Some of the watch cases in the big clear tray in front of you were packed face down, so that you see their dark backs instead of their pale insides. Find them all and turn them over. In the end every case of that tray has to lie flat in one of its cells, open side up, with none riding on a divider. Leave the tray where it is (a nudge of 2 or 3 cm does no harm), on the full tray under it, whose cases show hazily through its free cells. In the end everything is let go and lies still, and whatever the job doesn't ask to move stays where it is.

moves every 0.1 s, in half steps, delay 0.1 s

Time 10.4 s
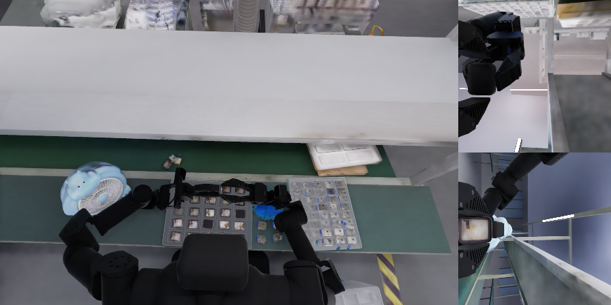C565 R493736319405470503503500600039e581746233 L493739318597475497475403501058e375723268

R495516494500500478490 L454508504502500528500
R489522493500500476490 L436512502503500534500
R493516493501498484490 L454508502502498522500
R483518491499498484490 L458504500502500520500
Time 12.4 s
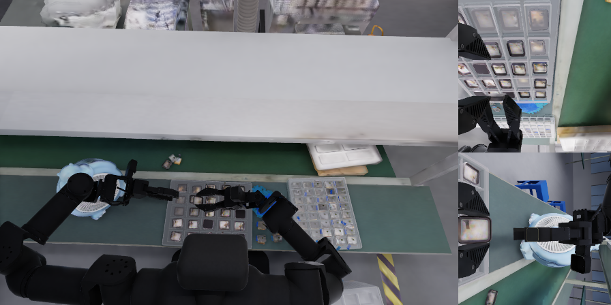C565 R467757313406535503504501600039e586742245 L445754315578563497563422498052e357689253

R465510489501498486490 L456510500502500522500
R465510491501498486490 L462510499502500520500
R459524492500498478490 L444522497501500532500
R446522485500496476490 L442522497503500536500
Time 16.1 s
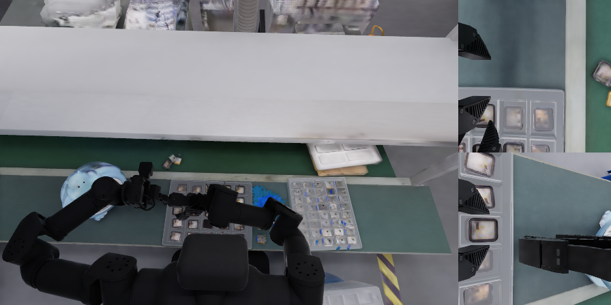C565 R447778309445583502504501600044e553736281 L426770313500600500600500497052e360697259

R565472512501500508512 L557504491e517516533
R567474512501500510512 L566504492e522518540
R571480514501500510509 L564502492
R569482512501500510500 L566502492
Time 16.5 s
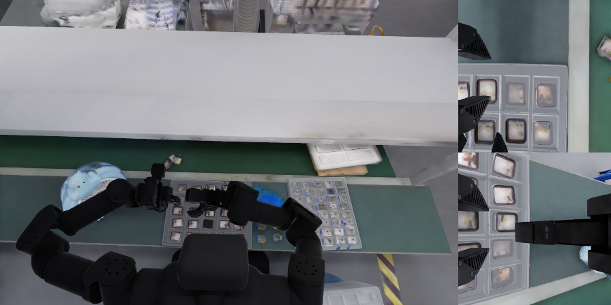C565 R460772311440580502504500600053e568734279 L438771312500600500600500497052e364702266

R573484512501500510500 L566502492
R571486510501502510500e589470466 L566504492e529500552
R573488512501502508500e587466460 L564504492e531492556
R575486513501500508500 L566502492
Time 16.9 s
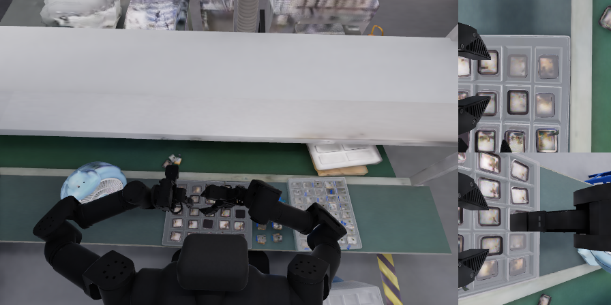C565 R473768313433575502503500600055e586730272 L451772310500600500600500497052e370706275

R573488512501500508500 L564502492
R575490511499502508500 L564504492e541494555
R575490511499502510500 L564506492e545490556
R575494513501502508500 L562504493
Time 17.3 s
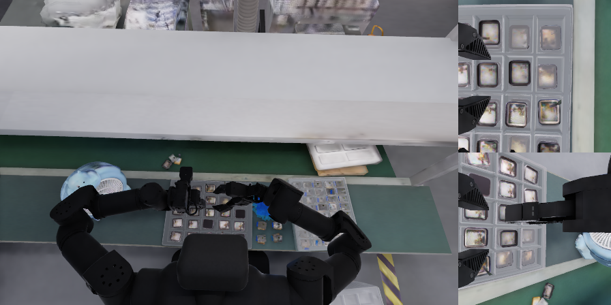C565 R487765316428569502503500600055e600723263 L464773309500600500600500497052e378707285

R577496511499502508500 L562504493
R575494511499500508500 L562506495
R577498513501502508500 L562506495e558492547
R575496511501502508500e532464455 L562506495e560488545
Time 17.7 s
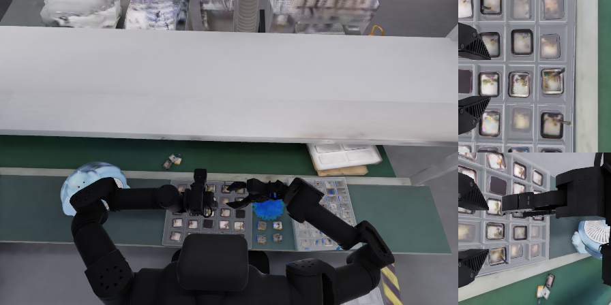C565 R501762318423564502502499600055e611714253 L478774307501600500600499496052e389708294

R579498509499502506500e527464460 L562506497
R575496511499502508500 L562508495
R575498511499502508500 L560508497
R577498511499500508500 L562510493e567482534
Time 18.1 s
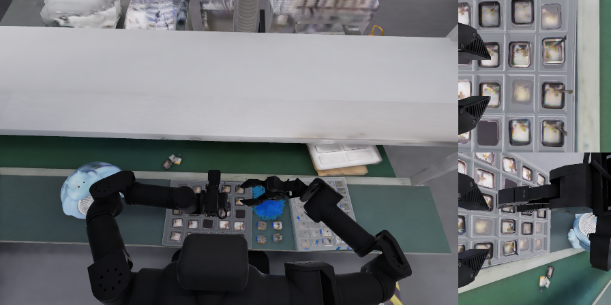C565 R516760321419558503503499600055e616706246 L491775306501600500600499496052e401707301

R575498511499500508500 L562510493e567474534
R569498512499502506500 L554508501
R561498509499502506500 L546510500
R551498508501500506500 L538510499
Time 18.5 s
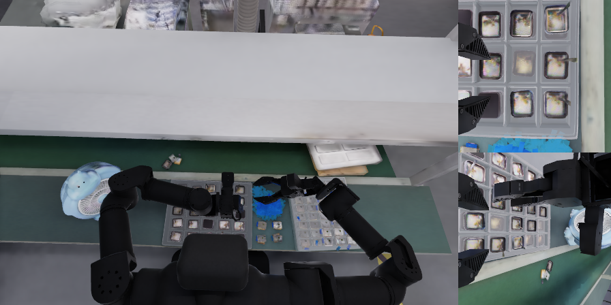C565 R529759323415553502502500600055e619701243 L503776305500600500600500496052e414705307

R541502506 L532508497e540468517
R531500505500502502500 L526506498e536458519
R520498504 L513502507
R518500500498500502500e497510494 L510506503
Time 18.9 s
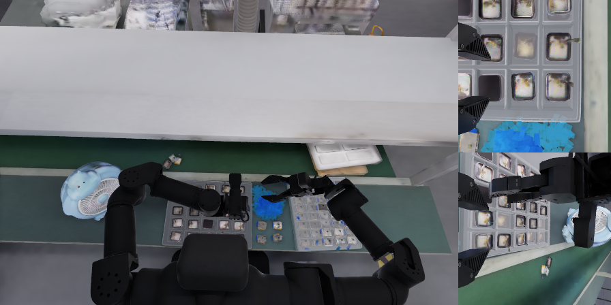C565 R536758324414550503503500600055e619699242 L509778304500600500600500496052e421701309

R516498501500500504500e497512494 L512506501
R514500503 L510506499e517480507
R512500501500500502500 L508506499e517478507
R512498501498500504500 L507504505
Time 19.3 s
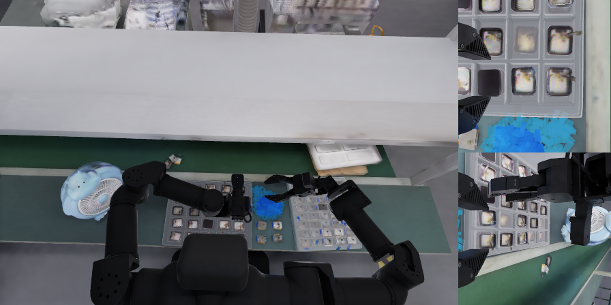C565 R540758324413549503503500600055e619700241 L512779304500600500600499496052e424700310

R510498503 L508504503
R510498503 L508504499
R506496503 L506504499
R504498502 L502504500
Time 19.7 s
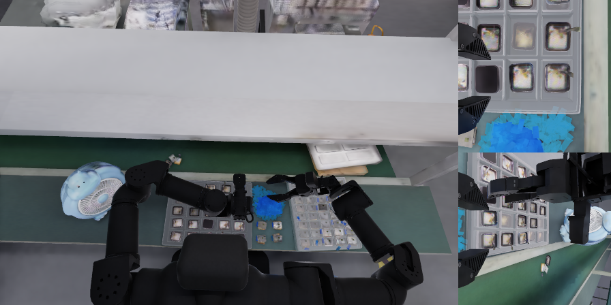C565 R542758325412548502503500600055e619701241 L513779304500600500600500496052e426699310

hold
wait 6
L500514496
L501528492
L499530492
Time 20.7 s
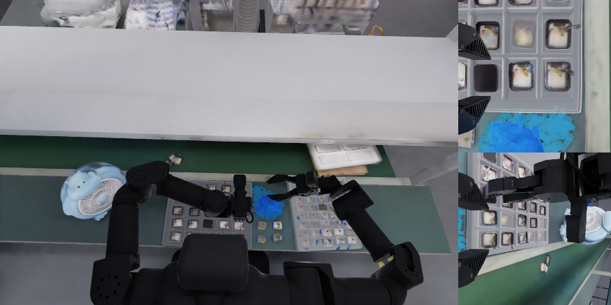C565 R542758325412547503503500600055e619701241 L513781304501600500600499496052e426700310

L500522496
L500518500
L500516500
L500512498498500502494
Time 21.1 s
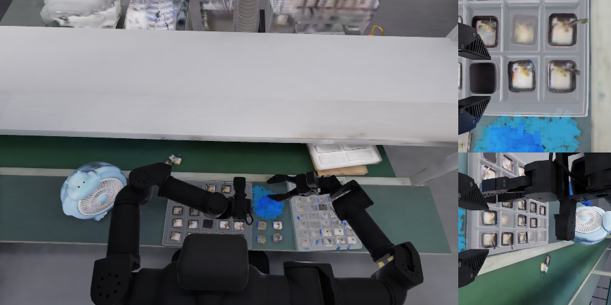C565 R542758325412547503503500600055e619701241 L514785303501600500600499496052e427702310

L500514498498500502495
L498512498500498502489
L500510496500500500492
R502496500501500506500 L498502496500500500493
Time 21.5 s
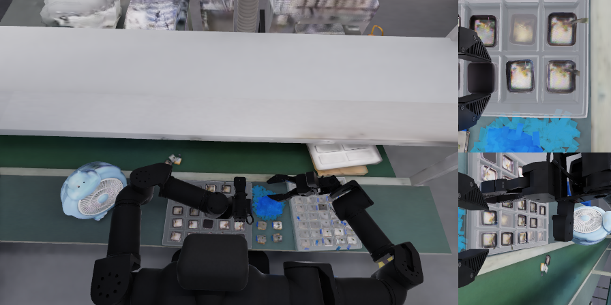C565 R542758325412547503503500600055e619701241 L514786304500600500600500496046e427702310

R504492500501500512500 L498494496498500500494
R496484498501500516500 L498474498499500490494
R488474495500500518500 L496454500498500480504
R477470494500500520500 L495446507499500468500
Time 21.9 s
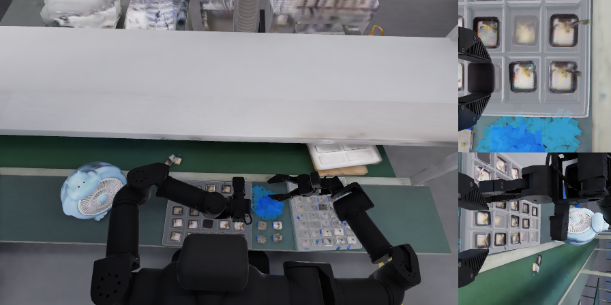C565 R542755324408540502502500600055e618704240 L513784303504600499600496496045e423701309

R469474493502500520500 L493444507499500462500
R463476491502500520500 L485446507499500462500
R459474490500500520500 L487448507500500460500
R457476490500500520500 L483450508498500460500e397512449
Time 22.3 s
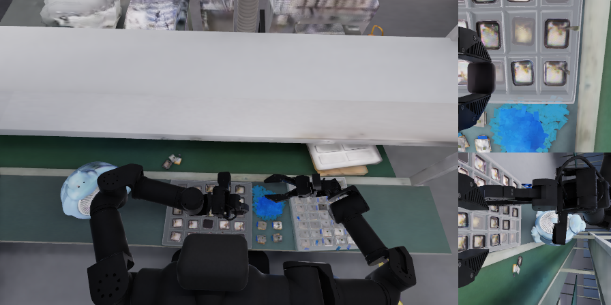C565 R536749323404527503503500600055e617707239 L512773305531595499595469496045e403700305

R457478490500500522500 L479452508499500462500e402512440
R457478492500500522500 L477454512499498462500
R455480492500498520500 L475454512499500462500
R453478492502498520500 L473456516499500462500
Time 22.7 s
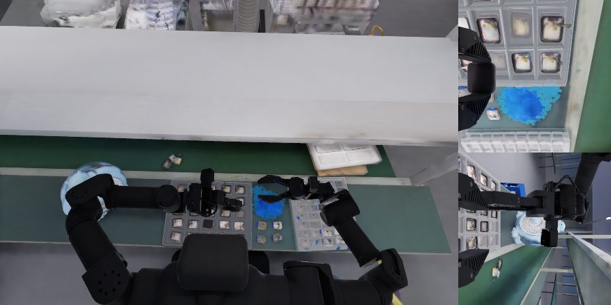C565 R528745321401513503503500600055e614714238 L508763307557582498582443497045e384701293

R453478492502500522500e471550490 L472458519499498462500
R455480492502500522500e467550491 L470462521499498462500
R455482492500500522500 L468462521499498462500
R453484494500500520500 L466464525499498464500
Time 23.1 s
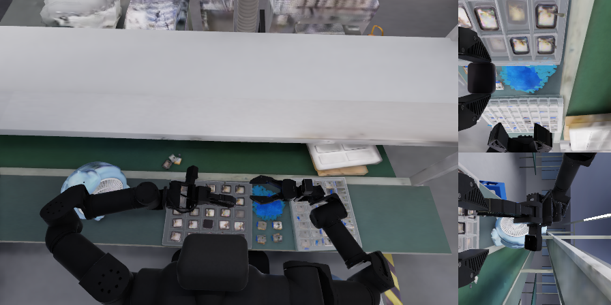C565 R520741320400498503503500600055e608723237 L503754310579561497561421497045e372699281

R453484496502500520500 L466466525499498464500
R453484496502498520500 L466466525499498462500e481510466
R453486496500500520500 L466468525497498462500e488514473
R453488496502500522500 L470472527497498464500
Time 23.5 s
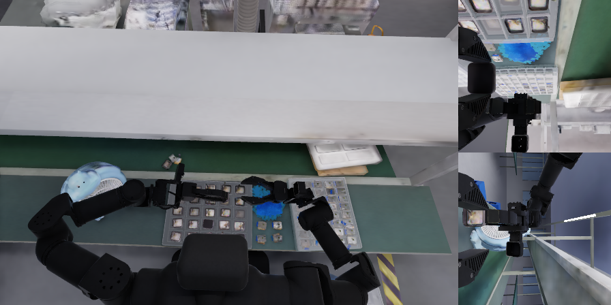C565 R511738319401484503503500600055e602731236 L497745313593536496536407498045e367700274

R453490496502500522500 L476476524499498464500
R454492500500500518500 L486480519499498464500
R458492500499500512500 L497488514497498468500
R470494501501500508500 L501494508498500478500
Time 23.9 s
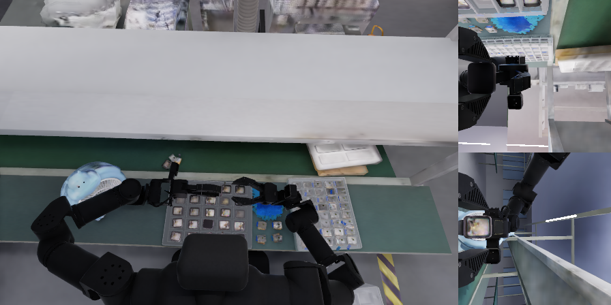C565 R502737318404472503503500600055e593738237 L493739317600509497509400499045e367703272

R476496500e476518500 L502500504499500486500
R478498500 L502500504499500488500
R480496500 L504500502499500490500
R482496500 L504500502499500494500
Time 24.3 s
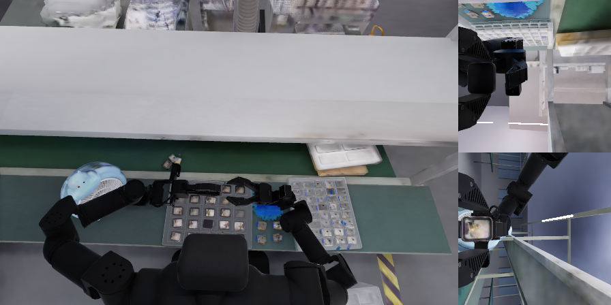C565 R498736318405469503503499600055e589741237 L493739318600497496497400500045e369706274

R484496499 L502500502499500494500
R486496499 L502500502499498494500
R486496499
R484496499
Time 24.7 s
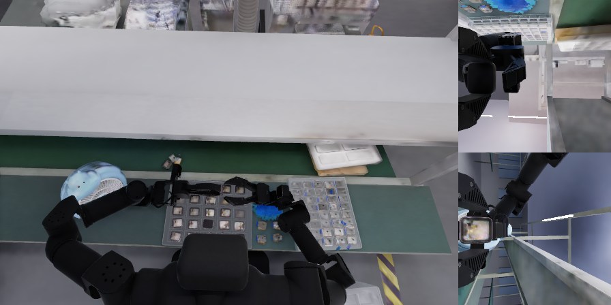C565 R496736318405469503503500600055e588742237 L493739318600494497494400501045e370707274

R486496499
R490496499
R494496499
R494496499
